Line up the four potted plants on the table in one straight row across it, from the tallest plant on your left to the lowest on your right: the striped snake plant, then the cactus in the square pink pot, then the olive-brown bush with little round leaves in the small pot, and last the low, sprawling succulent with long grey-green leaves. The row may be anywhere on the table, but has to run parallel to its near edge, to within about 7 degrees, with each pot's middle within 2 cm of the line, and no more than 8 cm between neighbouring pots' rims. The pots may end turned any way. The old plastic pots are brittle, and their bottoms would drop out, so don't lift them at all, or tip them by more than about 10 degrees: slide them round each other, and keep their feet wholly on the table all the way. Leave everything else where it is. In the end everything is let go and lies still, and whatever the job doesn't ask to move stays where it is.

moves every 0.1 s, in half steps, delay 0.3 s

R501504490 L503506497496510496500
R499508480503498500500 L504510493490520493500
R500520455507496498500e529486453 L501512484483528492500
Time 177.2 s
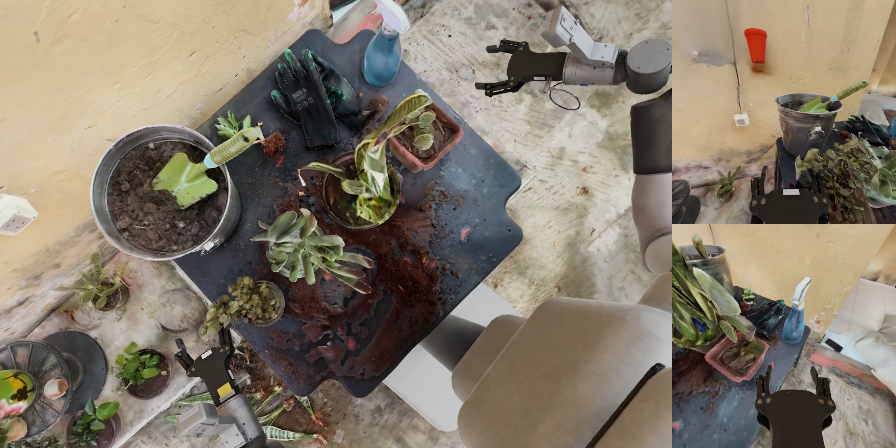C583 R571695350423556529533497594070e645681256 L430699225449528582585499553071e535684132

R502530435508496497500e537480431 L502512483478534491500
R505548405505492494500 L500512482477536493500
R502550392507492495500 L501512484477536496500
R499554387510492495500 L505518488476538497500
R493554384511492497500e512454382 L507518493477540498500
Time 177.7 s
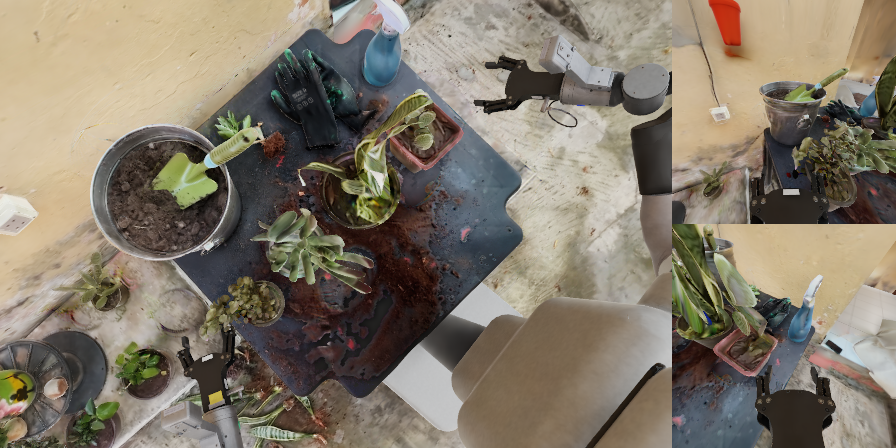C583 R571698341423556530530491595070e649679246 L433702223472541587595497532071e523679125

R481554386510492495500e516446399 L508520494479540503500
R474558385508490494500 L511524497479540505500
R457556392510488495500 L516528501483542507500
R446556401511488497500e518454459 L517532505486546509500e432458517
R428550412510488498500e525470493 L520540505492546509500e438464525
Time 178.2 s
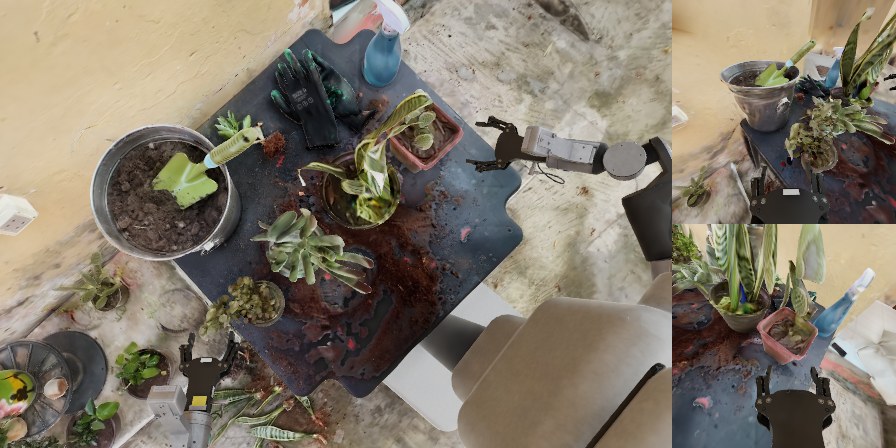C583 R569711314423556531522478595070e652671220 L437707221504558581600498497071e503668122

R422552417510484495500 L523546502493548510500
R417542442508486497500 L526558504499548510500
R416534465507490498500e498532544 L528560511506548508500
R426522490506494500500e500536557 L523562513507538504500e456488555
R436518497503494500500 L518560510506528503500
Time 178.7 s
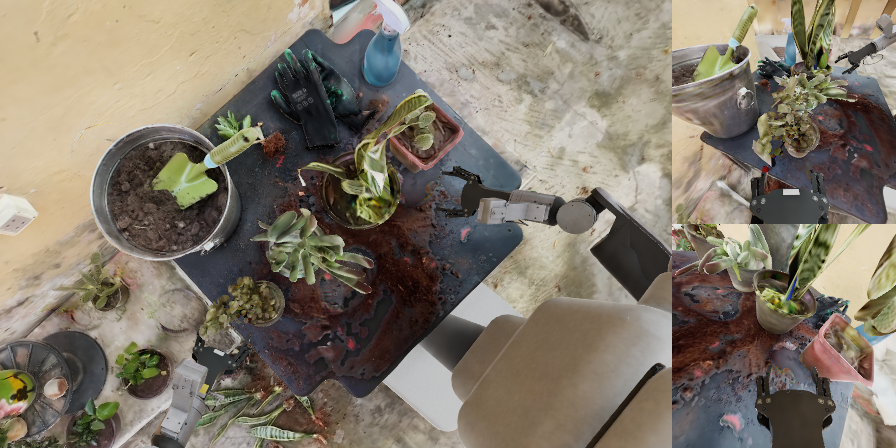C583 R553724293423556529510466594070e653665213 L443717221531566569589505455071e489661129

R455510508 L509546505501516501500
R471504509e496518531 L506530505500506500500
R488502505e507506525 L500512503e489490506
R494502500 L501504501e492488500
L498502496
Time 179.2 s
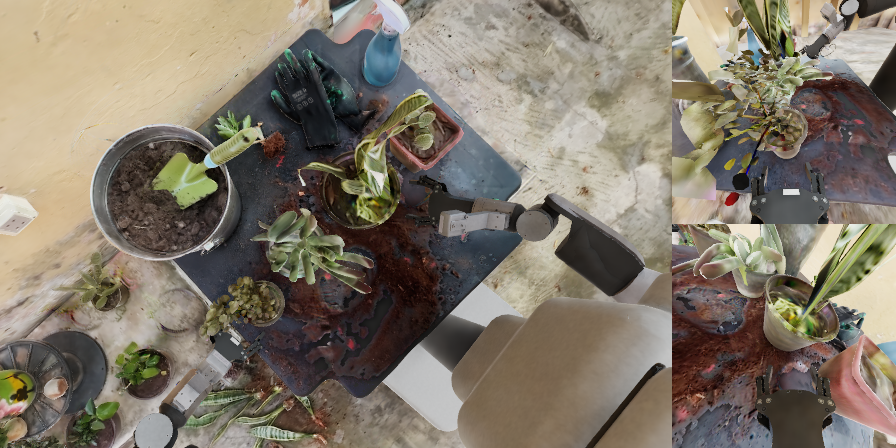C583 R539729292422556528507463593070e650672221 L448731224546564561574511433071e481662141

hold
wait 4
L506500505
L509502511501502499500
L524506524
L533510535500504497500e492492506
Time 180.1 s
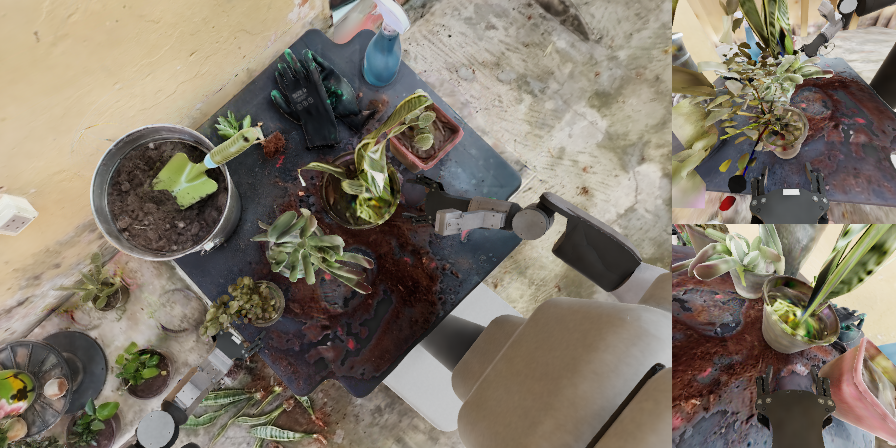C583 R537730292422556528507463593070e651673224 L448732224546564561574511433071e480660141

L536508538e489488506
L530508529
L538502518500508500500
L550502507503514497500
L569502497503518494500
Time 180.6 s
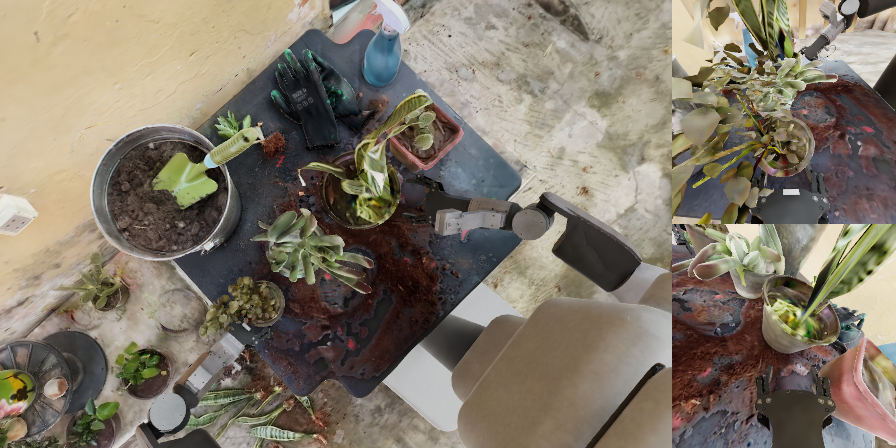C583 R537730292422556528507463593070e651673224 L454733231548563561573510432071e479660142

L582502493503520494500e498488485
L589502488501520493500e496484480
L584504481501520493500
L585502482502518491500
L588502479502516491500
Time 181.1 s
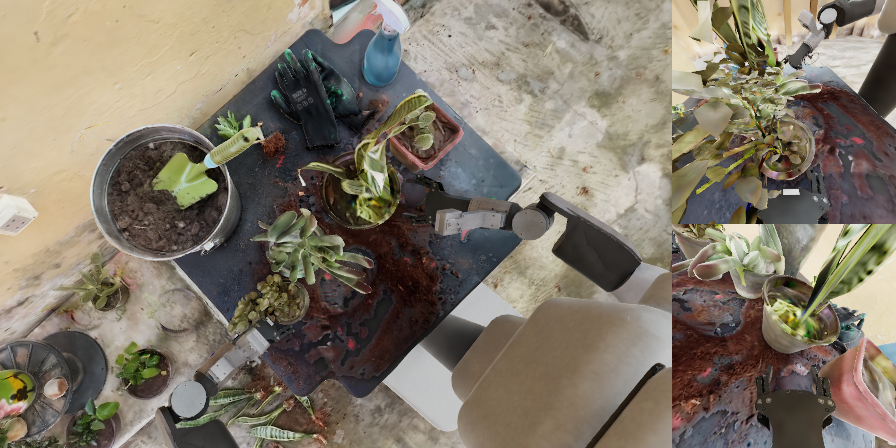C583 R537730292422556528507463593070e651673224 L471734232558560555563510423071e480659140

L587502478501516493500
L587502478501516493500e499488483
L585502480502514491500e499486486
L585500480501514490500
L587500484500512492500
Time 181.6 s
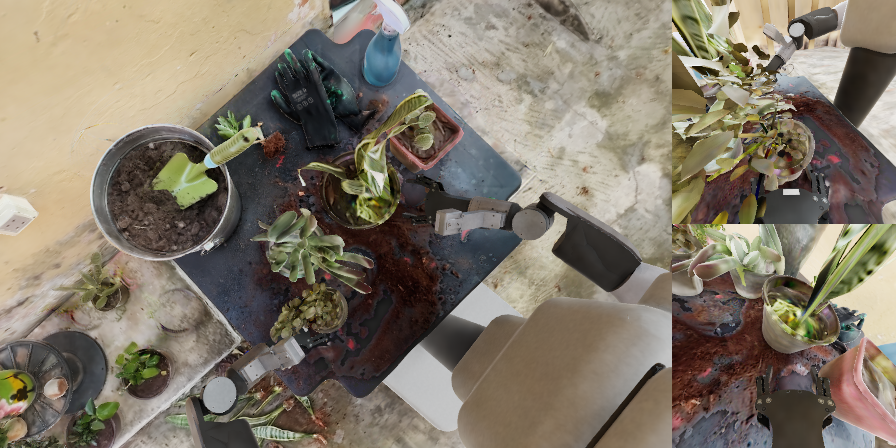C583 R537730292422556528507463593070e651673224 L489734228568555548553508416071e481658136

L589500488501510493500
L589502494500508492500
L588502501501508490500
L587500513501506490500
L588500522500504492500
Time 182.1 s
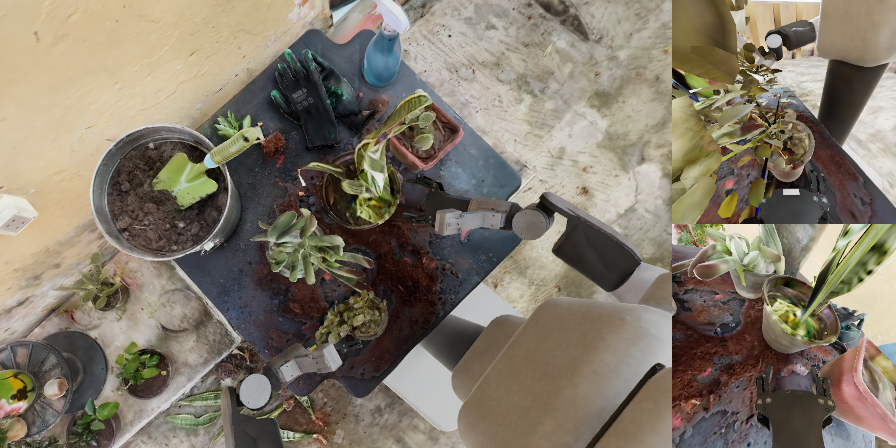C583 R537730292422556528507463593070e651673224 L509734225576550542545506411071e482657133

L585498528500502492500
L584498532501502493500
L580498537501500493500
L580498539500498492500
L576498538501498493500
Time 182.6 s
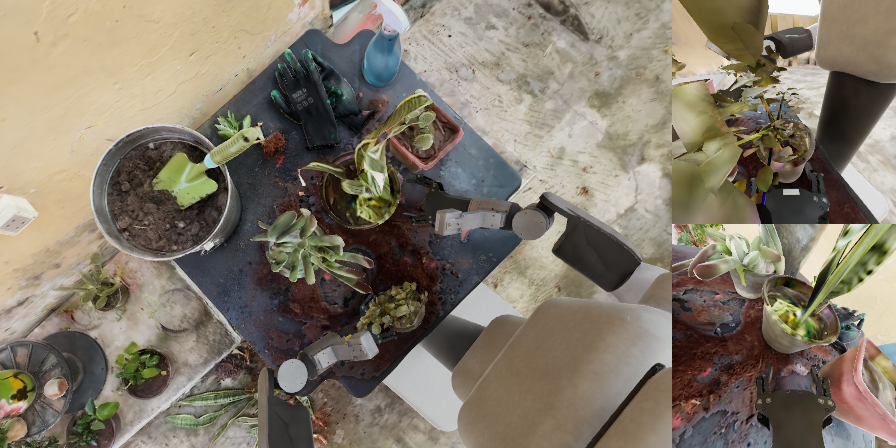C583 R537730292422556528507463593070e651673224 L529734230580545540543503410071e485662135

L570498536500500494500
L557498529500500494500
L547498526
L534498517500498497500
L523498510
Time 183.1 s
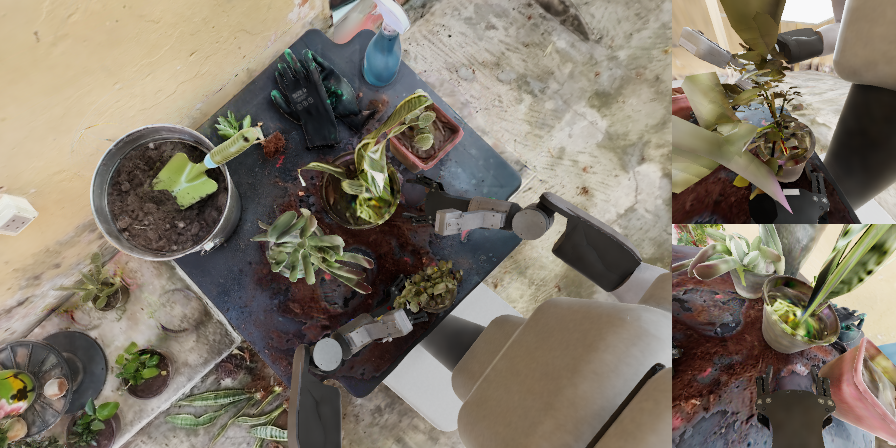C583 R537730292422556528507463593070e651673224 L546734239581541542545501411071e488669140

L510498501
L501498499
hold
hold
hold
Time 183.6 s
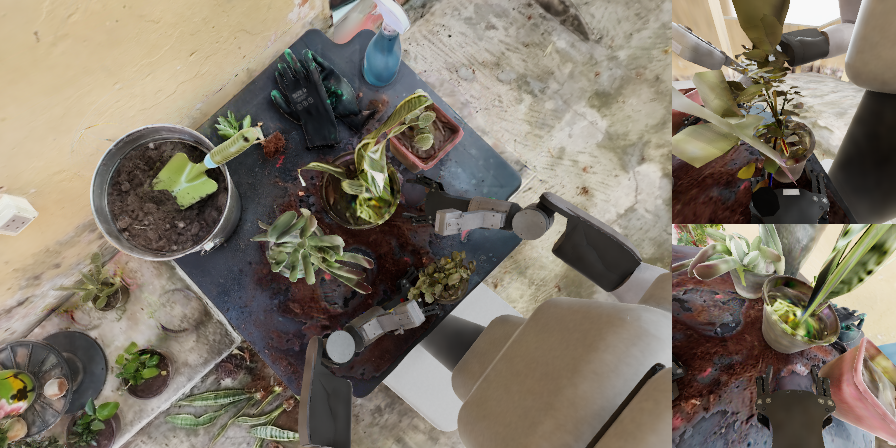C583 R537730292422556528507463593070e651673224 L551734242581540543546500411071e490671141

hold
L488498492
L477496487
L445494478502498504500
L421490472503496505500
L389486471508494509500
L375484474512492513500
L363486482514490520489
L363486488515490522489
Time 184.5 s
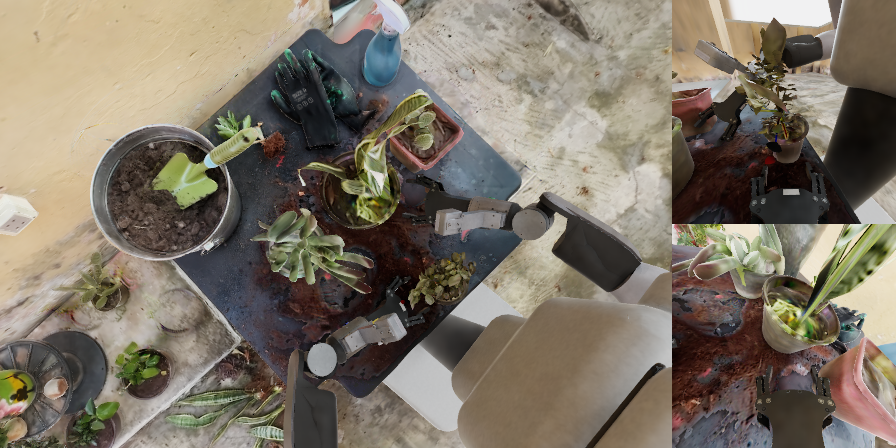C583 R537730292422556528507463593070e651673224 L539732237580540544547503412071e487666137

L362490498516492525472
L363494504516492527478e496490496
L363498512517494529466e498502509
L366502517516494527477
L376506528517496529468
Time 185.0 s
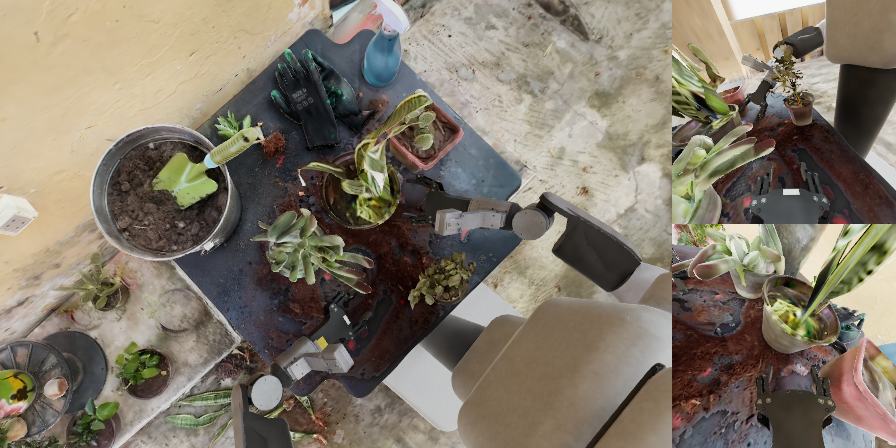C583 R537730292422556528507463593070e651673224 L506728234570546555550524417047e483658132

L379506537517498532479
L394508547516500530492
L405506555516500530500
L423506565519504530500
L433506572519506530500
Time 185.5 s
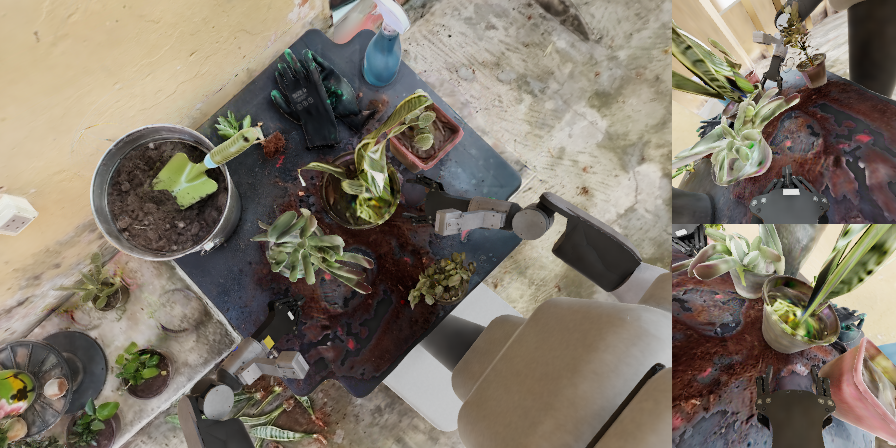C583 R537730292422556528507463593070e651673224 L475730239555554564542548423000e481660139

L451502588516506527500
L463498598513504525500
L481492593509504516500
L495490581506502508500
L500492554
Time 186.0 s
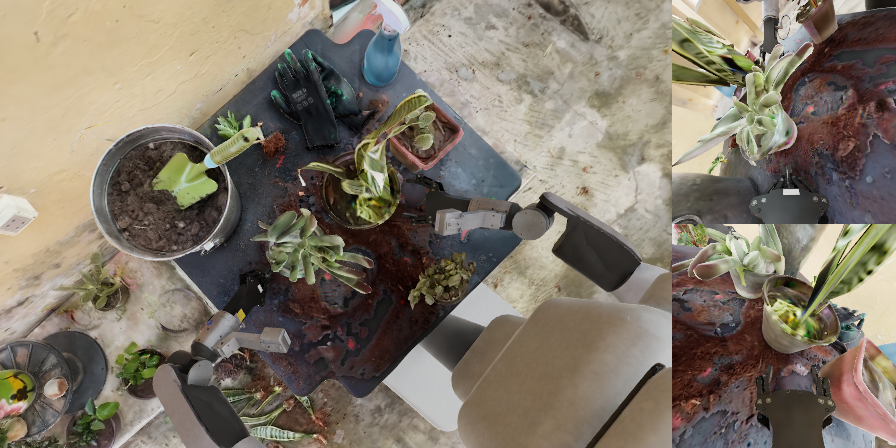C583 R537730292422556528507463593070e651673224 L458733256543559569522567429000e479664156

L503494535
L501500514
L500502506
hold
hold
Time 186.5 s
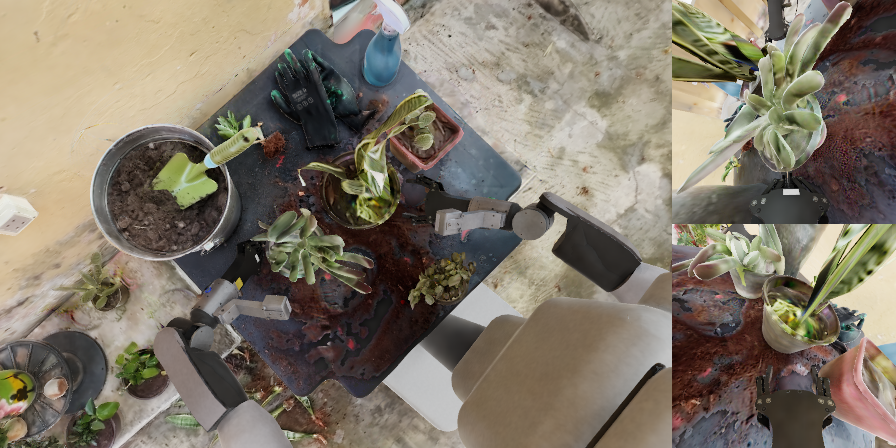C583 R537730292422556528507463593070e651673224 L457731270541558570517571432000e479665168

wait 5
L506500505500502500500
L513500509499504501500
L526502516499506501500
L534502519499506501500
L534504517499506501500
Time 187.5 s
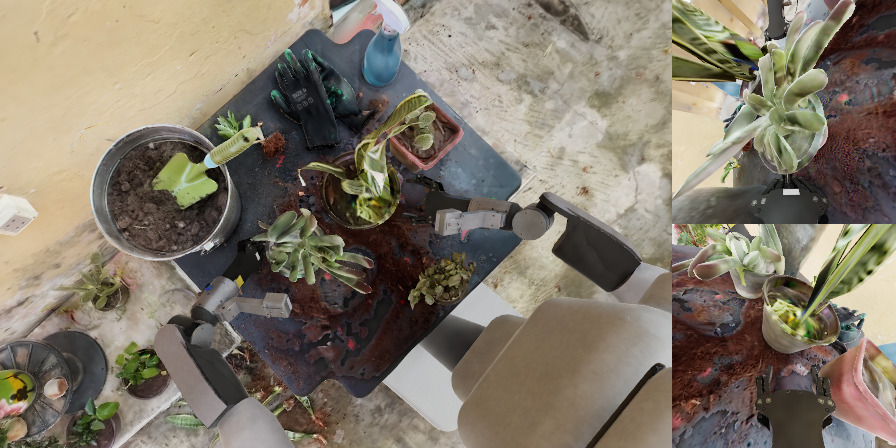C583 R537730292422556528507463593070e651673224 L458731271541559570516571431000e479665169

L530504508499506501500
L534504504496516502500
L540504501495524503500
L552500501495530506500
L559500497495534506500
